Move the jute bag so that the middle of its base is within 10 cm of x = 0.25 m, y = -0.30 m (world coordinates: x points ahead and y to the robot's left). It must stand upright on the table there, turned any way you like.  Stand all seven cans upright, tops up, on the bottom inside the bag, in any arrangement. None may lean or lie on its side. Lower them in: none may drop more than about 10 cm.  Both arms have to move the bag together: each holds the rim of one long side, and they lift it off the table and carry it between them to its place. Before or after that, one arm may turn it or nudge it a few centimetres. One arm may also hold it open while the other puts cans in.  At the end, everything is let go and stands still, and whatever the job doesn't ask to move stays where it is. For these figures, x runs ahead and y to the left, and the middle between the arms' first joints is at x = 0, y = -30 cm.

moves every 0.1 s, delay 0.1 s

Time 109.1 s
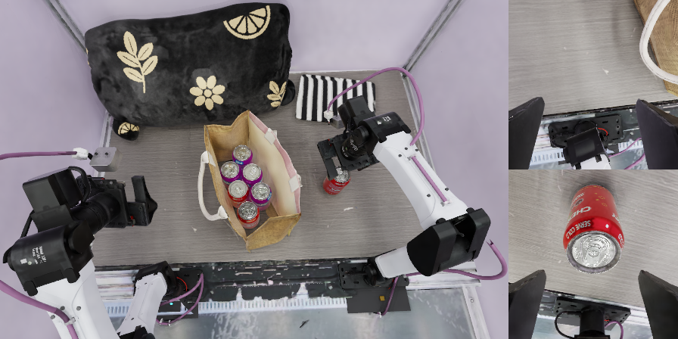C568 R562693328494599516595500532085 L432655295512577563599488495085

R501541502
R500538504
R499528506503500501500
R499521506503500501500
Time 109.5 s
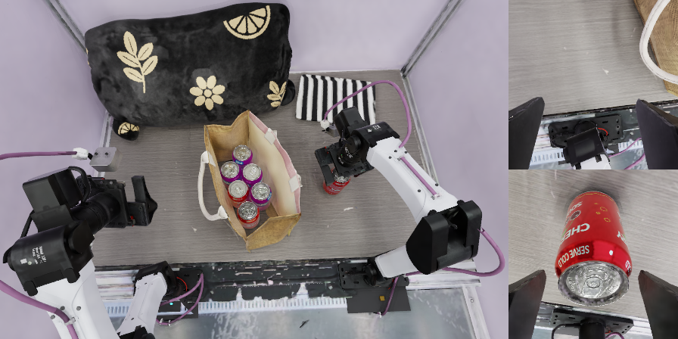C568 R563704327495599513595500532085 L432655295512577563599488495085

R500514505503500501465
R500510503502500501465
R501507501501500501474
R500507500501500501486
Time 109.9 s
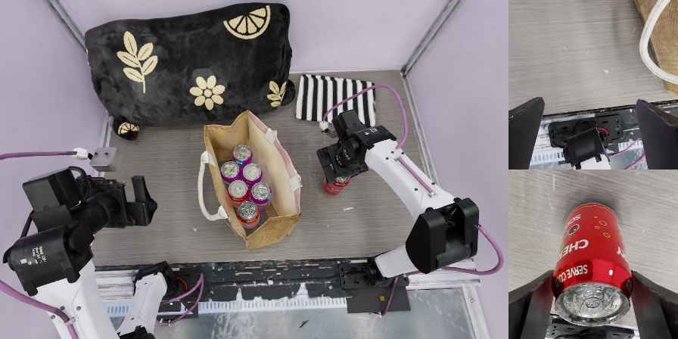C568 R563707329495599515595500532066 L432655295512577563599488495085

R500507500501500501486
R500507500501500501485
R500498500
R500489500
R500470499
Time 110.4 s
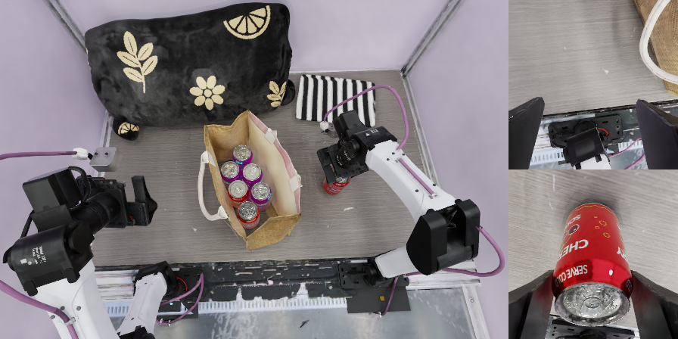C568 R563707329494599516595500531066 L432655295512577563599488495085

R499452499
R493425496503499502490
R487407494507499504490
R480400484509498506490
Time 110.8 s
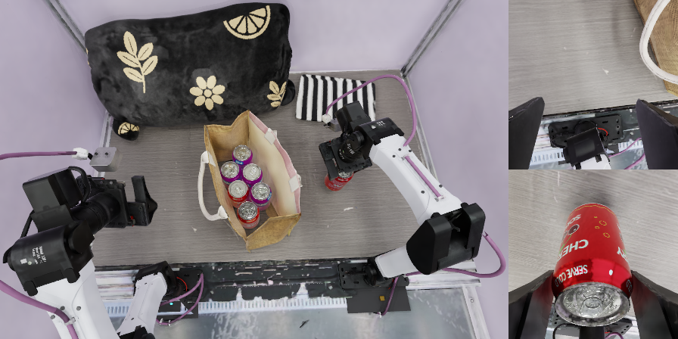C568 R562696330494598518595500531066 L432655295512577563599488495085

R474399473510498508490
R467400463513497511490
R464402458515498514490
R458407455516497517490
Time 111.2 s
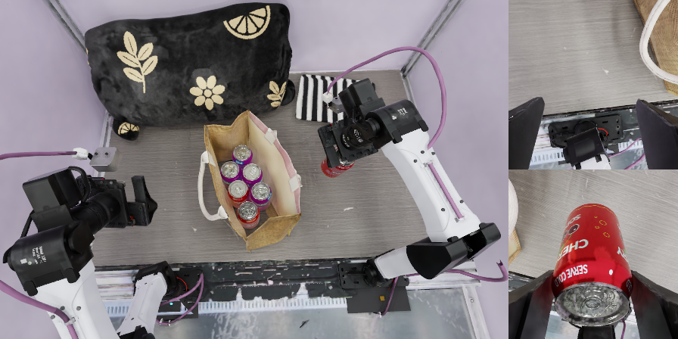C568 R554670328487595529593502536066 L432655295512577563599488495085

R453411454516496519490
R447426454514495520490
R444440455511495519490
R454461464506497515490
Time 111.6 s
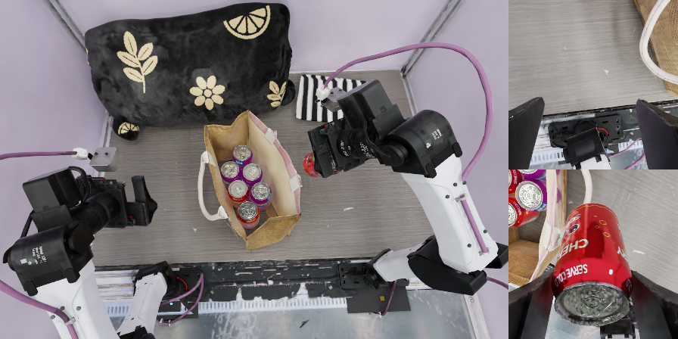C568 R538647316468586540588511546066 L432655295512577563599488495085

R465472474504500511490
R481480490504503508490
R491484499504505506490
R497484502505505506490
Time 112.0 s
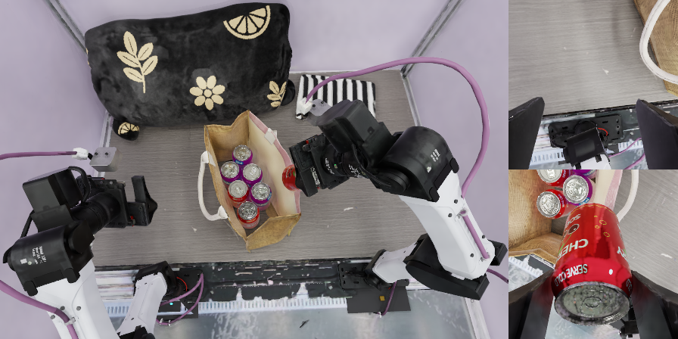C568 R528642307461584537584516551066 L432655295512577563599488495085

R498482501506504507490
R498481501506503507490
R497481500506502507490
R497482500506501507490
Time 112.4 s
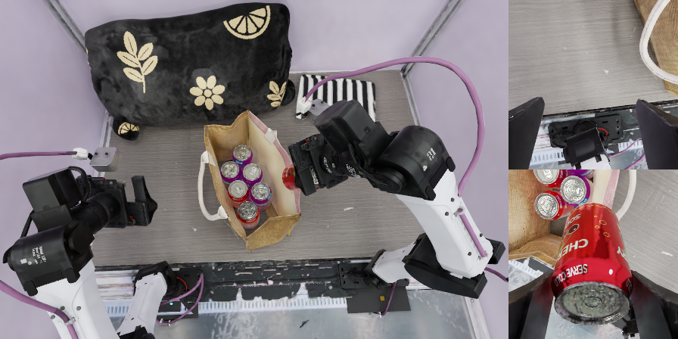C568 R528642307462584538586516549066 L432655295512577563599488495085

R497485500505501506490
R498490500503500504490
R499492501503500503490
R499494501502500503490
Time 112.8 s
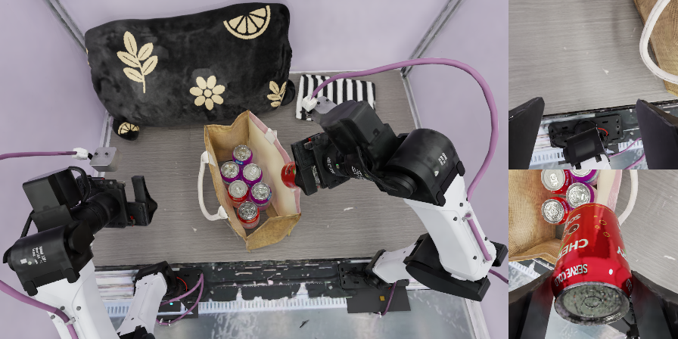C568 R528639307459582541586518548066 L432655295512577563599488495085

R499498501
hold
R499502501
R499504501
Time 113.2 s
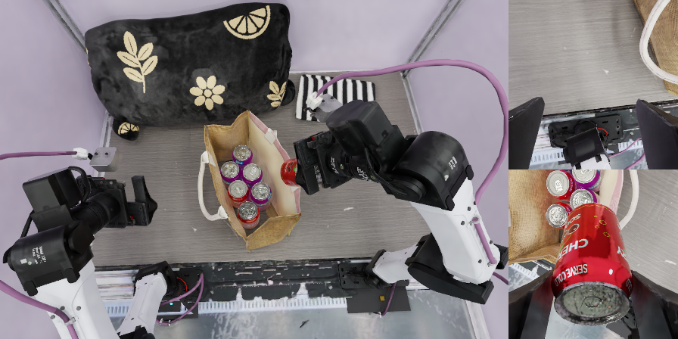C568 R528637307457579543585520549066 L432655295512577563599488495085

R499505501
R499505501
R499505501
R499505500
R499504500
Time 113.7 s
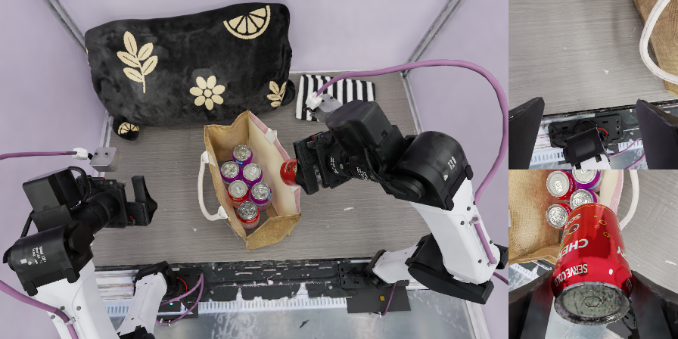C568 R528637307457579543585519549066 L432655295512577563599488495085

R499503500
hold
hold
hold
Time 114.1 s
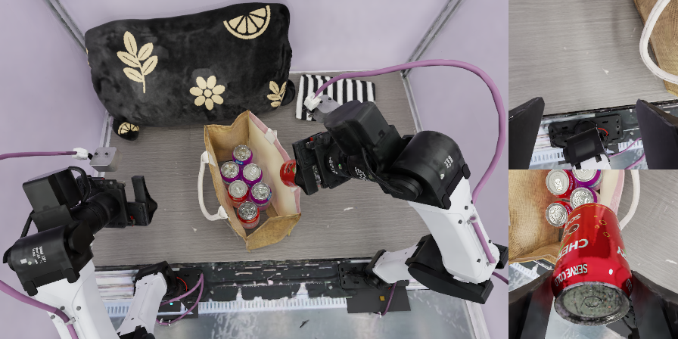C568 R527638307457580542585520549066 L432655295512577563599488495085

hold
R492503496499499499490
R484505492498498498490
R470520484495498494490
R459534478492498489490
R461551476489500483490
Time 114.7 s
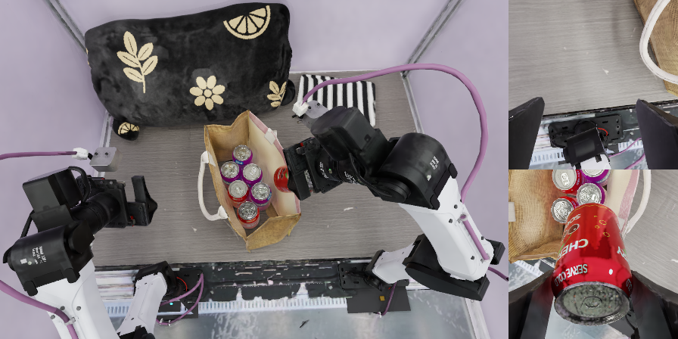C568 R522641304458582538583519552066 L432655295512577563599488495085

R468564479487503478490
R481570484488505476490
R489568488490505476490
R496562492493505480490
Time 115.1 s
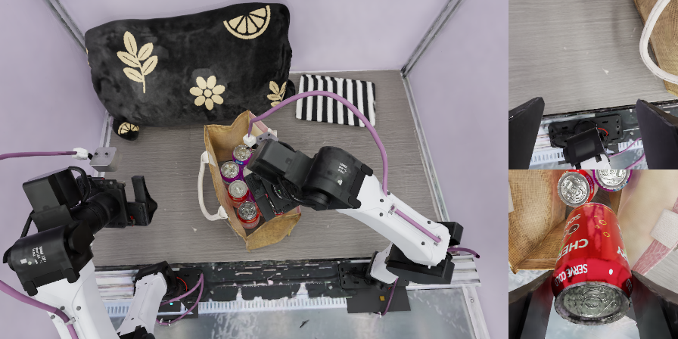C568 R510659296473593526584510553066 L432655295512577563599488495085

R498557496494504482490
R501556499495503484490
R502555501496502486490
R505554500498501489490
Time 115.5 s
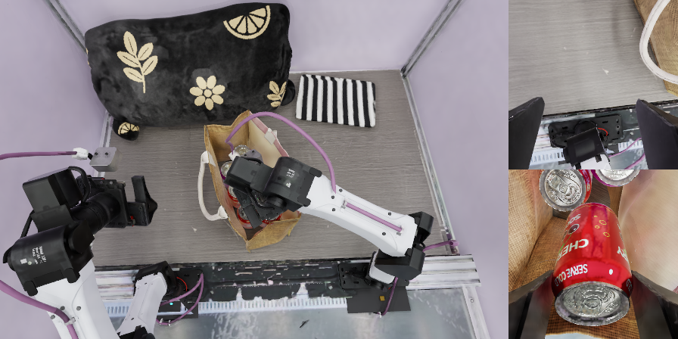C568 R507677295488597519586501550066 L432655295512577563599488495085

R505551499499501492490
R504544501501501495490
R505537503501501496490
R506529505502501497490
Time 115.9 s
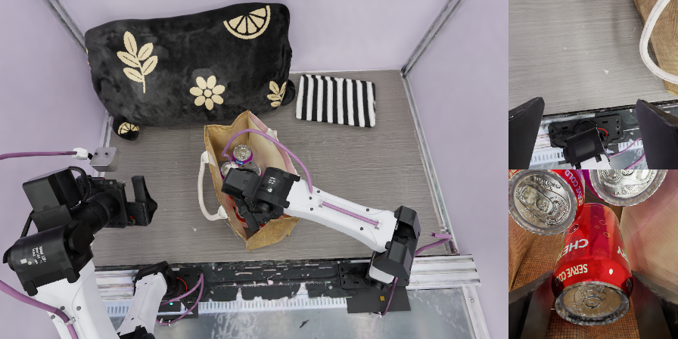C568 R507694295494598517586497550066 L432655295512577563599488495085

R506524508502501497490
R506519509502500497490
R507516510502500497490
R507511509502500496490
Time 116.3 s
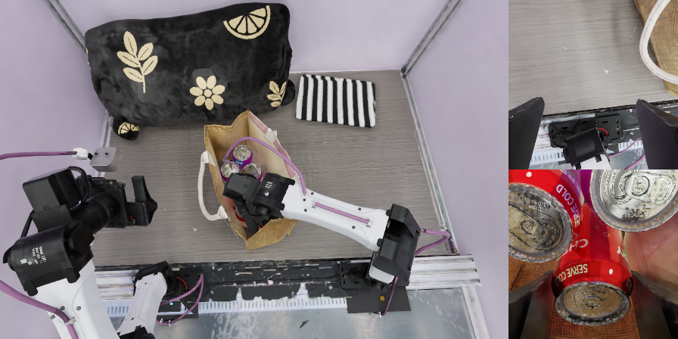C568 R507701295494598517587497550066 L432655295512577563599488495085

R506508507502500496490
R506504506501499496490
R506503505501499496490
R506503505502499496490
R506503505501500496490
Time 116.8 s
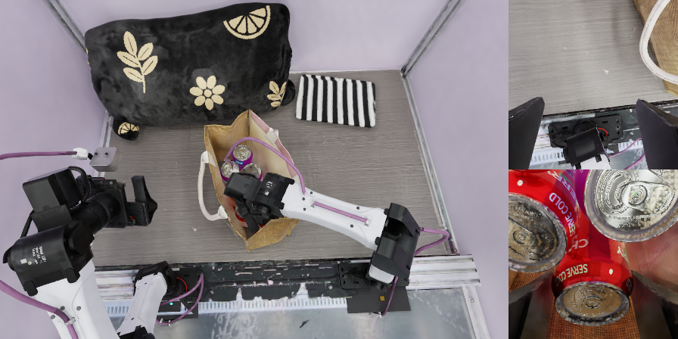C568 R507703296494598517587497550066 L432655295512577563599488495085

R506503505501500497490
R505502504501500497490
R505500503
R505499502
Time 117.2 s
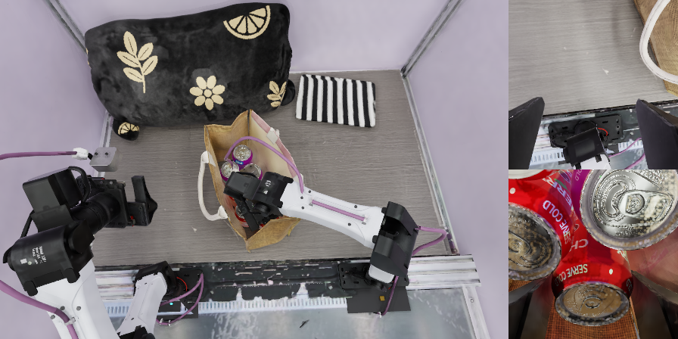C568 R507704297495598517587496550066 L432655295512577563599488495085

R504499500
R504499500
R504499500
R504499500
R504499500
R504499500
R503499500
R503499500
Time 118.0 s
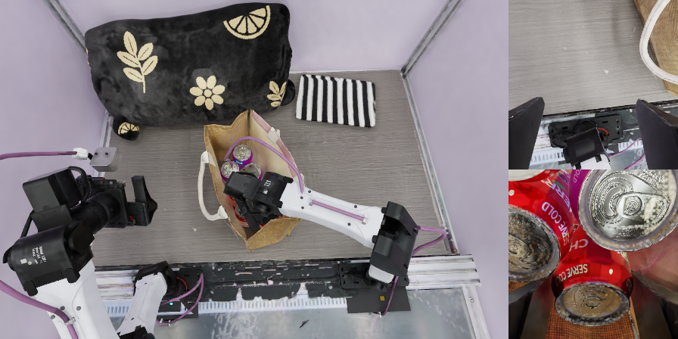C568 R507704297495598518586495550066 L432655295512577563599488495085

R503499500
R502499499
hold
hold
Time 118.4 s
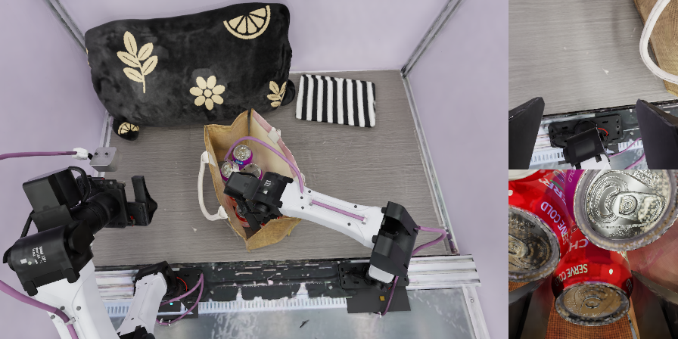C568 R508704298496598518586494550066 L432655295512577563599488495085

R500499499500500500514
R500499499500500500511
R500499499500500500510
hold
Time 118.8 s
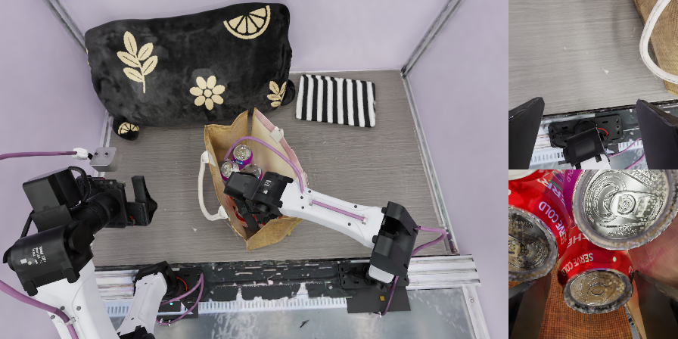C568 R508704298497598519586493550076 L432655295512577563599488495085

hold
hold
R498493498
R497485498
R495474498
